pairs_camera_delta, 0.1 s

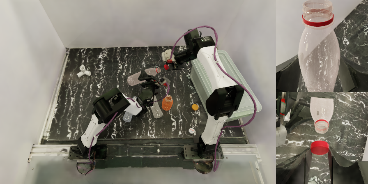R 156 -134 886, -73 27 63, -25 -96 13, 30. L 53 -105 980, 14 -92 37, 65 37 66, 60. Camera 944, -2 -50 -86

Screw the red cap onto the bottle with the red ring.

R: position x=+0 y=-2 z=+1 rotation rx=+0.7 ry=+0.4 rz=+0.6 grip=-30 | L: position x=+0 y=+0 z=+0 grip=-6
